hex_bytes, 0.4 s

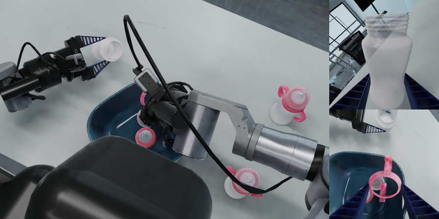R -30 880 318, -38 78 50, 74 -7 67, 64. L -168 934 490, 85 20 48, 30 56 -77, 60. Camera 1037, 0 95 31, 100 0 0

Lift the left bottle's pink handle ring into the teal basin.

7AC7DB82585F743821C5C76E7B67028AF7E96BACFC
